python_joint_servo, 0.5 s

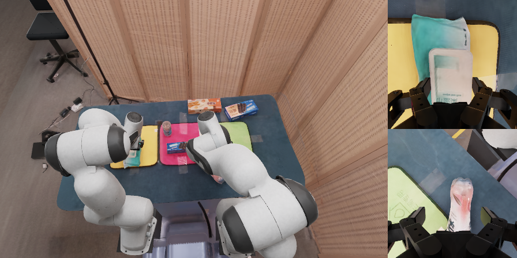R joints -3 -22 27 -158 1 123 105, 290 -154 170, -18 -25 -95, -78 63 -1, 85. L joints -2 7 12 -153 40 155 104, 392 352 59, -5 30 -95, -8 95 30, 64. Camera -122 -37 1183, 50 1 -86, 3 -100 0
right.servo_j([-0.048, -0.381, 0.478, -2.762, 0.020, 2.148, 1.836])
right.gripper.move(0.085)
left.servo_j([-0.033, 0.123, 0.217, -2.663, 0.693, 2.700, 1.815])
left.gripper.move(0.064)

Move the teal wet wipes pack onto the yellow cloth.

right.servo_j([-0.054, -0.256, 0.527, -2.714, 0.024, 2.201, 1.957])
left.servo_j([-0.084, 0.151, 0.223, -2.600, 0.821, 2.615, 1.659])
left.gripper.move(0.024)
